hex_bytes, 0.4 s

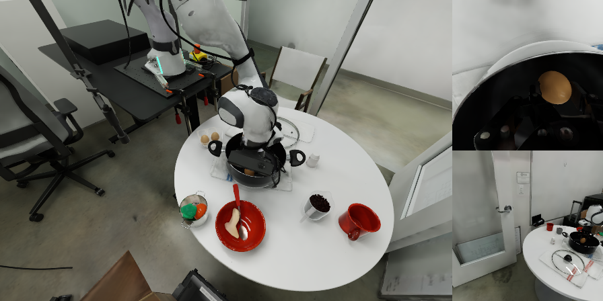R 99 572 405, 0 100 4, -92 -1 39, 40. Camera 631, 1 75 66, 100 -1 0

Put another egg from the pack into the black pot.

7FD8018487F87F47FA5E7
